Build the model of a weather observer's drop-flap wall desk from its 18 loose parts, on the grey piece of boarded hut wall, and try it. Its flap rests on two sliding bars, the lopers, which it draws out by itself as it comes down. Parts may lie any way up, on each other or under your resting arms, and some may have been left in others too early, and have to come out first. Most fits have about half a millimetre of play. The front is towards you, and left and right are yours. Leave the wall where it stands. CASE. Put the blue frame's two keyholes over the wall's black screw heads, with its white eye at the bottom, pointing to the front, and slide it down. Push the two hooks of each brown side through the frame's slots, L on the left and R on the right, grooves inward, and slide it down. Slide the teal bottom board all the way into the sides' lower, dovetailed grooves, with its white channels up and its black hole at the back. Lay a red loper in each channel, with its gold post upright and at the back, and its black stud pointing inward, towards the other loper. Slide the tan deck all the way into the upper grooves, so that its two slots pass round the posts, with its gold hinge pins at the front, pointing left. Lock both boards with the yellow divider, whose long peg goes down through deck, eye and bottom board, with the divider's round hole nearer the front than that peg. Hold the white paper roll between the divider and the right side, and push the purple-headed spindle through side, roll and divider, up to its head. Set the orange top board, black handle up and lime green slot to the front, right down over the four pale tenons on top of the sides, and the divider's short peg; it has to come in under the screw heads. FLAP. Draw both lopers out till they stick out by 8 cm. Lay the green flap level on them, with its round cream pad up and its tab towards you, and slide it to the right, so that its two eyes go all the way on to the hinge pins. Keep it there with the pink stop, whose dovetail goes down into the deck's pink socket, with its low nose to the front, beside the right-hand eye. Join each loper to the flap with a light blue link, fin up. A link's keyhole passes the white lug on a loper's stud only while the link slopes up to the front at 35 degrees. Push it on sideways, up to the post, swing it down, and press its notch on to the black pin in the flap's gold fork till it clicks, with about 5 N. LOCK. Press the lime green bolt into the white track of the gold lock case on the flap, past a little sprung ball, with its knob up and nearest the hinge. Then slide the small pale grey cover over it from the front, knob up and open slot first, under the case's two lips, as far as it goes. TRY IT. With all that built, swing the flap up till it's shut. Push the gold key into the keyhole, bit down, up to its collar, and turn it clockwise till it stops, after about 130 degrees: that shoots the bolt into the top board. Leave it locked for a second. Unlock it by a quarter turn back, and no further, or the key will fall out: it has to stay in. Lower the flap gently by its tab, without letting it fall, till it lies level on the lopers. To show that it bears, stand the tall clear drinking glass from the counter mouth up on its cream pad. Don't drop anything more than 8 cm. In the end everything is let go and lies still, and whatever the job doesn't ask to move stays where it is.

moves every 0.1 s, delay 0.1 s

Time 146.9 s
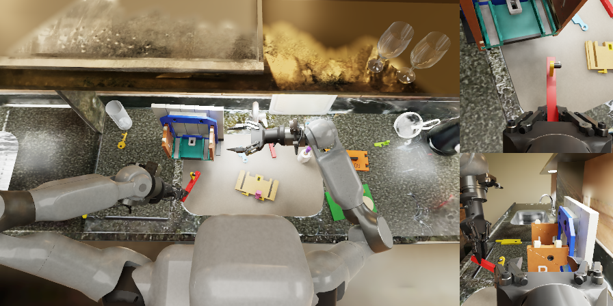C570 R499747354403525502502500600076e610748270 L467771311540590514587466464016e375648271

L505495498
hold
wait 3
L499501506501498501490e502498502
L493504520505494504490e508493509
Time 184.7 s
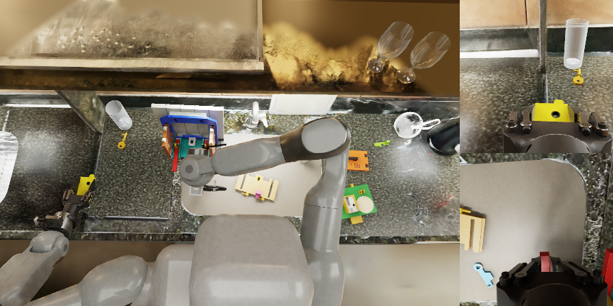C570 R479780335502596527400501506016e561668322 L370784329505548588600500495055e364675210

R501502497
R501502497
R501502497
R501502497
R501502497
R500501498
R500500500500500500490
R500500500500500500514
R500501500500500500509
R500500500500500500507
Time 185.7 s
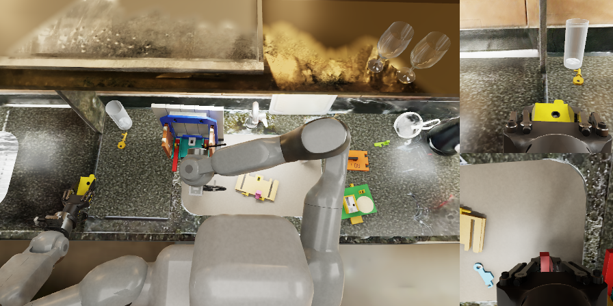C570 R479780335503596526400501506020e561668322 L370784329505548588600500495055e364675210

hold
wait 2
R500492498
R500484497
R499467495
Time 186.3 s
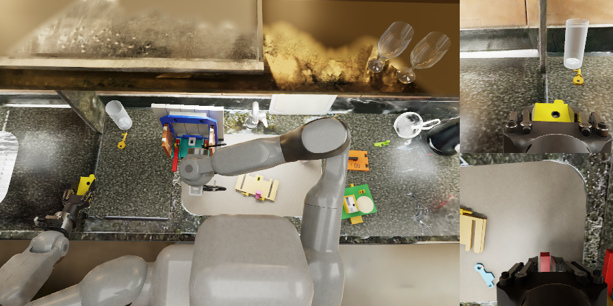C570 R479779335503597526400501506024e562667322 L370784329505548588600500495055e364675210

R499456493
R497469497
R498489501e499488495
Re498493497
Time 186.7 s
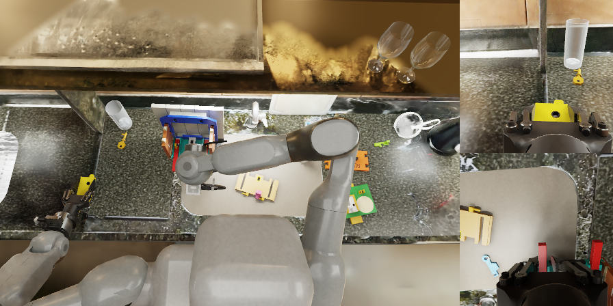C570 R479767333502596526400501507024e563661320 L370784329505548588600500495055e364675210

hold
hold
hold
R503502498499501500500e502499499
R509506497497505502500e511498497
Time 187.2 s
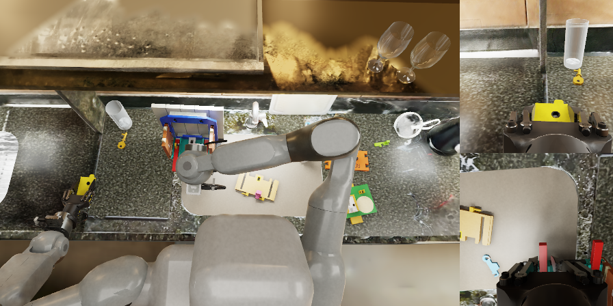C570 R479767333503597526400501507024e564660319 L370784329505548588600500495055e364675210

R518511495493510506500e524498494
R528514495490516508500e538499490
R535516495488522510500e547500485
R536516493487527513500e554501480
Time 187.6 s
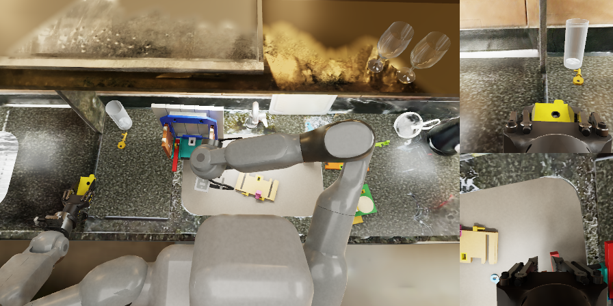C570 R486772329497599514403493523024e574659316 L370784329505548588600500495055e364675210

R538515493486532515500e560503474
R538513495486536517500e563505467
R537512498487539517500e563509462
R537510499488541517500e560512457
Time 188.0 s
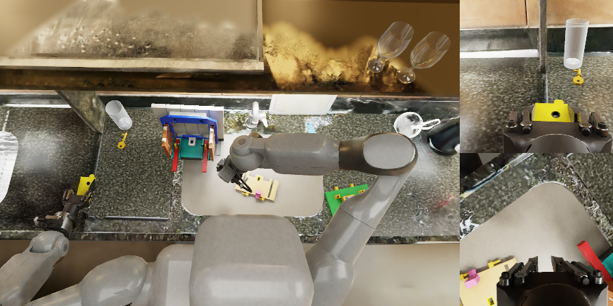C570 R498778326476597500427483566024e596661306 L370784329505548588600500495055e364675210

R537510500489542516500e556515454
R538511500489542513500e551518452
R537512498489540512500e544520453
R534513496490536510500e537520454
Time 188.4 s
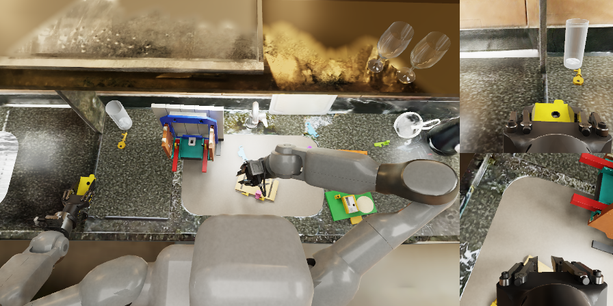C570 R511782327457590505482486597024e616667290 L370784329505548588600500495055e364675210

R531513494491531508500e530519458
R525511492492525506500e523517465
R519509492494519504500e516513473
R511505495496511502500e509509483
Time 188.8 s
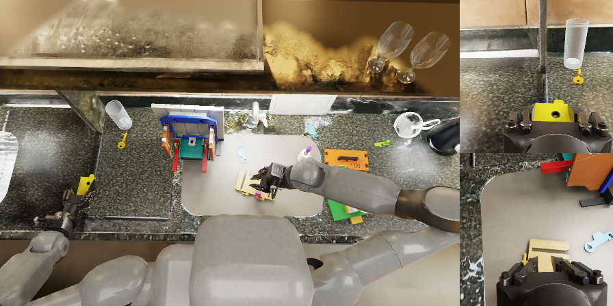C570 R522787325451586513523498597024e628673275 L370784329505548588600500495055e364675210

R505502497498504501500e504504493
R501500500
hold
hold
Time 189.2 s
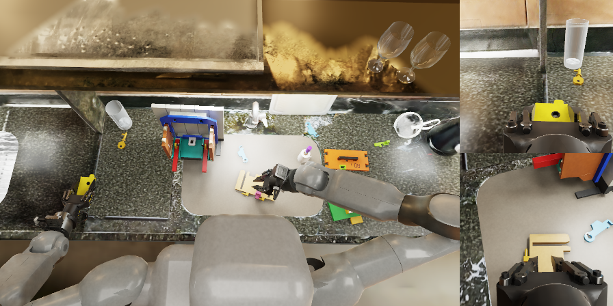C570 R524788324451586514529501596024e629675272 L370784329505548588600500495055e364675210

hold
R500500500500501500540
R500500500500501500540
R500500499500500500540
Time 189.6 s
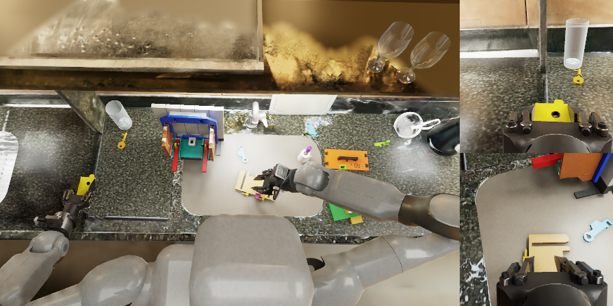C570 R524788324451586514530501595045e630675272 L370784329505548588600500495055e364675210

R500500500500500500536
R500501500500500500524
R500500500500500500512
hold
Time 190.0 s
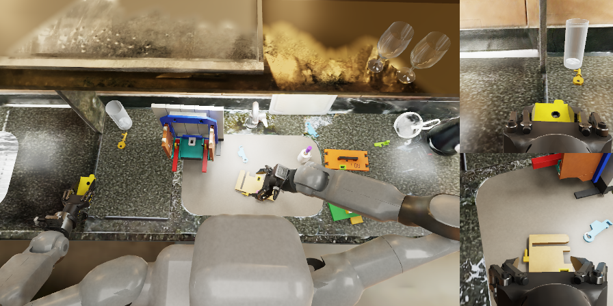C570 R524788324451586514530501595088e630675272 L370784329505548588600500495055e364675210

hold
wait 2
R498506501
R496512501
R497512501
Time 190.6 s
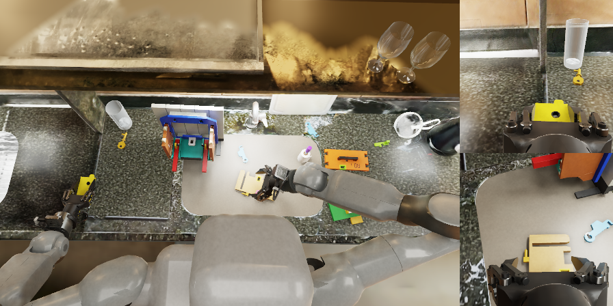C570 R524789324451586515530501595089e629675273 L370784329505548588600500495055e364675210

R497512501e490492518
R496513503e488491521
R498516501
R497515501
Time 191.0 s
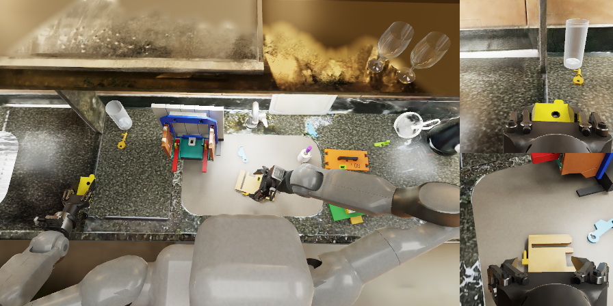C570 R522794325451586515530501595089e626674279 L370784329505548588600500495055e364675210

R498511500
R498508501
R498507502
R498507502e493498511
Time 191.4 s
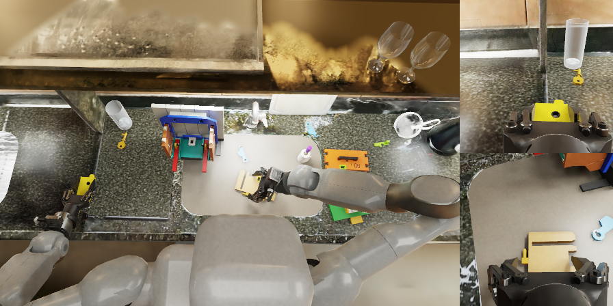C570 R521798325451586514530501595089e624674283 L370784329505548588600500495055e364675210

R498506502e493497510
R499507501
R499504502
R500502501
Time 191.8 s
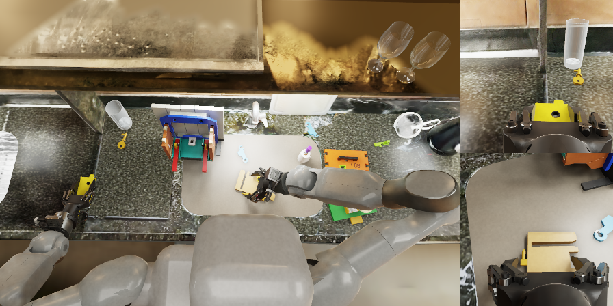C570 R520800325451586514530501595089e622674286 L370784329505548588600500495055e364675210

R500500502500501500478
R500500502500501500478
R500500501500500500484
R500500501500500500488
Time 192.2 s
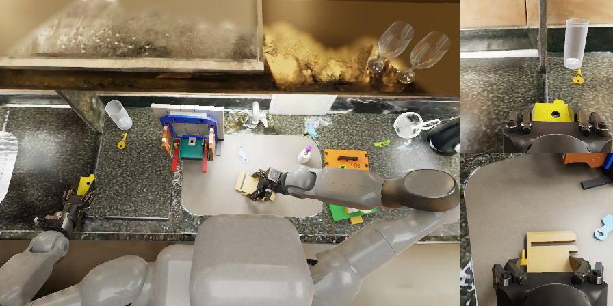C570 R520800325451586514531501595079e622674286 L370784329505548588600500495055e364675210

R500500501500500500488
R500500501500500500488
R500498500
R500495500
R500488500
R499482500
R498466500
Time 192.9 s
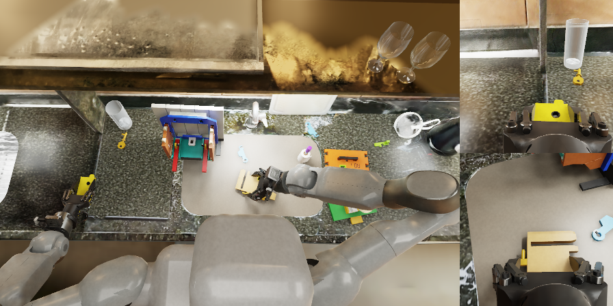C570 R521798325452586514530502595079e622673284 L370784329505548588600500495055e364675210

R498452500
R497465503e504482483
R498486505e499489495
hold
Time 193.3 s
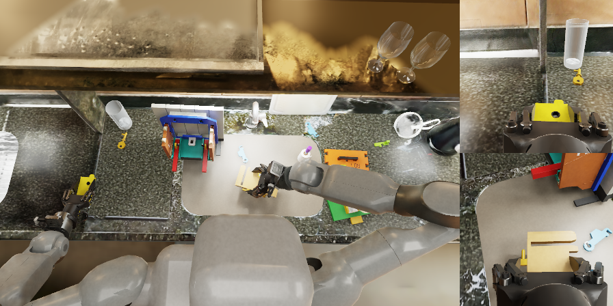C570 R520785326451586514531502595079e624668278 L370784329505548588600500495055e364675210

hold
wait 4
R494497499
R489494498
R486493497501499499490
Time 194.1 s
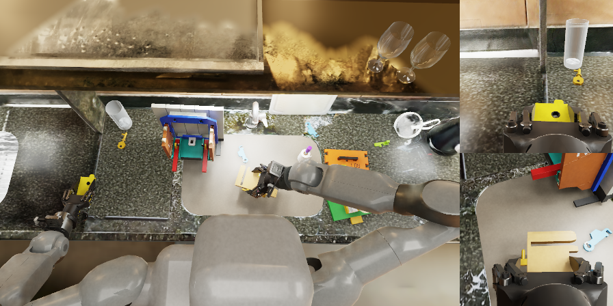C570 R519784326451586515531502595079e623666279 L370784329505548588600500495055e364675210

R486494497e484482515
R486493496e482479516
R489494498500498497490
R488494498
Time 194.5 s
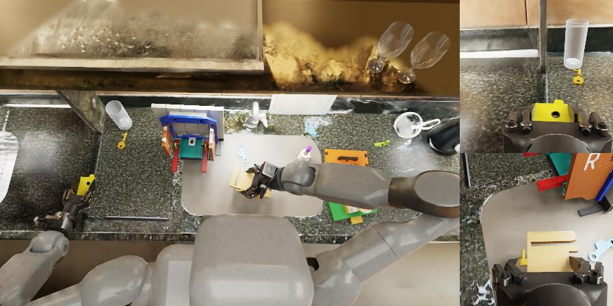C570 R514782324452586515531501595079e618661284 L370784329505548588600500495055e364675210

R488494499
R488495498
R487495498501498499490e483485511
R486494498e480482512
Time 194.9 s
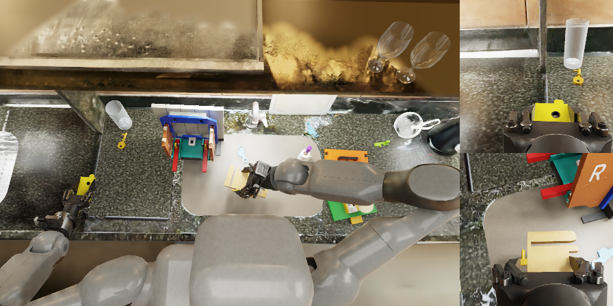C570 R509779324453587515530500595079e614658287 L370784329505548588600500495055e364675210

R487494499501497499490
R487494499
R486494500501498499490
R486494500e481487510
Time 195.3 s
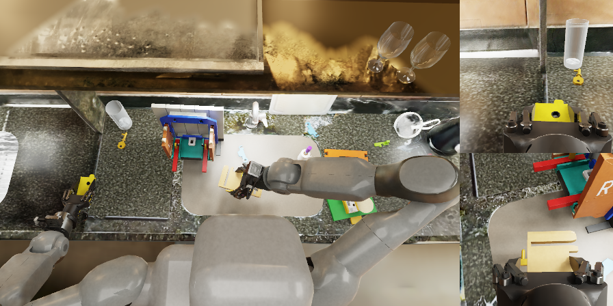C570 R504777323453587514528499596079e608653291 L370784329505548588600500495055e364675210

R487495499e482486508
R489496502501498499490
R487496502501497500490
R485495503501497500490
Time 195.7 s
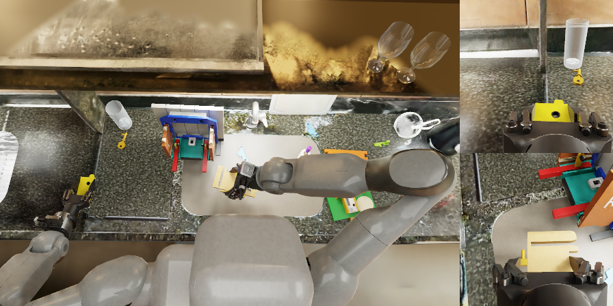C570 R499775323454588514525498597079e602649295 L370784329505548588600500495055e364675210

R485495502e483492508
R485496502501497500490e482491508
R485496503501497499490
R485495503501497499490
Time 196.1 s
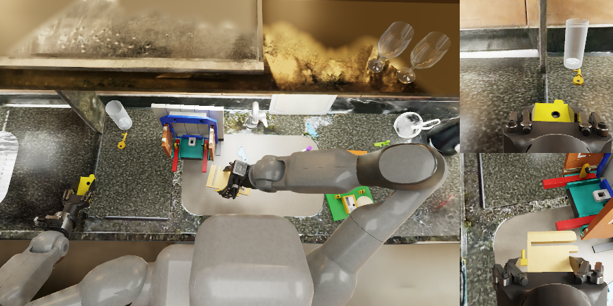C570 R493774323453587513522498597079e596646297 L370784329505548588600500495055e364675210

R487496502
R488498502500498500490
R486498503500497500490
R485498504
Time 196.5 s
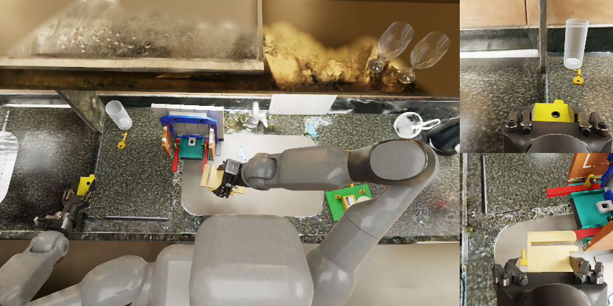C570 R488772324453588512519497598079e591645300 L370784329505548588600500495055e364675210

R485499503500498501490
R485499503501497500490e483495506
R484498503501497500490e482494506
R484498504500497500490
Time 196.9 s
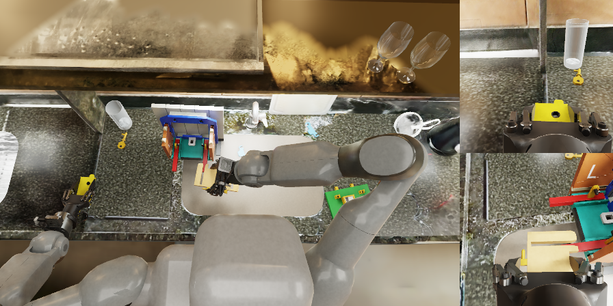C570 R481772325453587510515497599079e585644303 L370784329505548588600500495055e364675210

R487498504500497501490
R487500504
R485501503500498500490
R484501503
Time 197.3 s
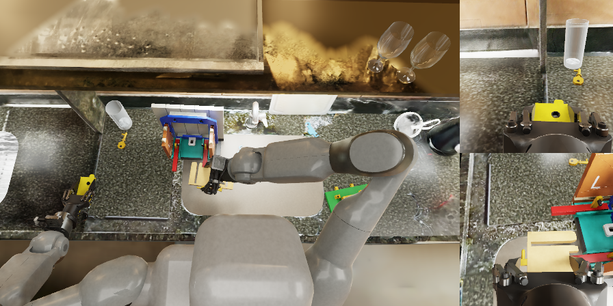C570 R476771326452587509513497599079e581644305 L370784329505548588600500495055e364675210

R484502503500498501490
R485502503499497501490
R485502504
R484501505500498500490
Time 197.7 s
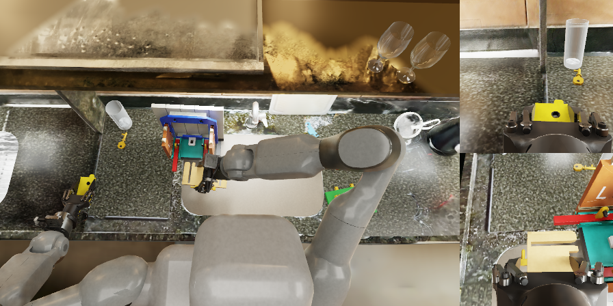C570 R471772326451587507510498600079e576645308 L370784329505548588600500495055e364675210

R486502503
R487503502e496511508
R488503502499499501490e498513509
R487503502
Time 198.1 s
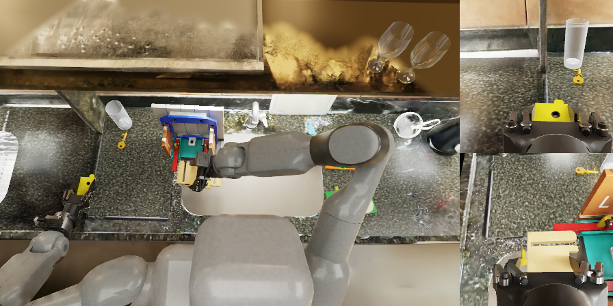C570 R466773327451587506508498600079e573648311 L370784329505548588600500495055e364675210

R488503504
R489502502499499501490
R490502502
R491502503
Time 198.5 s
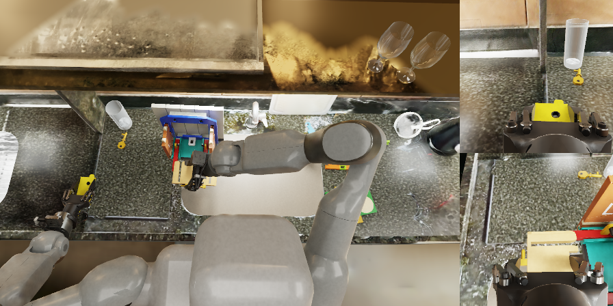C570 R462774328450586504507499600079e570650313 L370784329505548588600500495055e364675210

R491501502e499510506
R492501502499499500490e501511506
R493501502
R494500503
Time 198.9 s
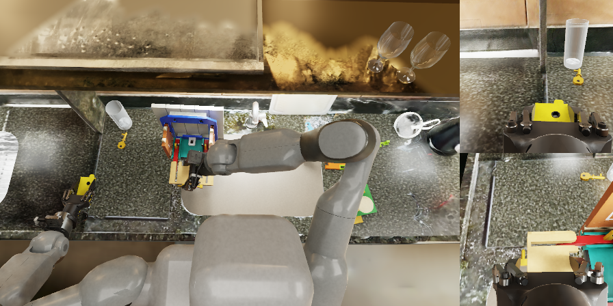C570 R459775328450587503506500600079e569653315 L370784329505548588600500495055e364675210

R494501501
R494501501
R495501502
R495501502500500501490
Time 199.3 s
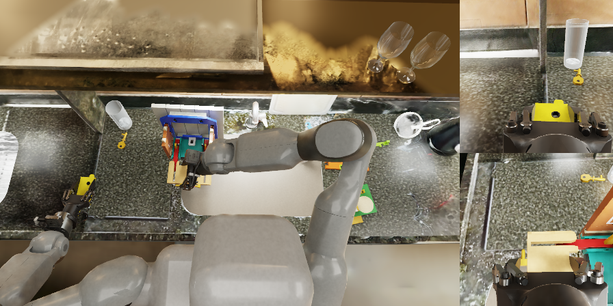C570 R457776329450586502506500600079e568654316 L370784329505548588600500495055e364675210

R496500502e502507503
R498500504
R499500506
R500501507
